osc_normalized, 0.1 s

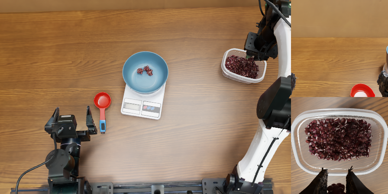R 436 -348 145, 5 -2 -100, -35 -94 0, 17. L 245 256 186, 99 2 -11, 2 -100 -1, 94. Camera 26 31 913, 33 0 -94, -3 -100 -1

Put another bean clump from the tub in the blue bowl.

[-0.009, 0.076, 0.012, 0.000, -0.002, 0.046, 0.92, 0.000, 0.000, 0.000, 0.000, 0.000, 0.000, -1.00]
